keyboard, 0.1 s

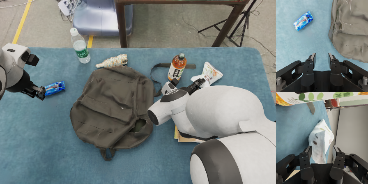R 295 803 374, 73 34 59, 27 -94 22, 50. L -362 603 241, 0 100 0, 97 0 -26, 30. Camera 876, 0 92 39, 100 0 0

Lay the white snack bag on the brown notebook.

-
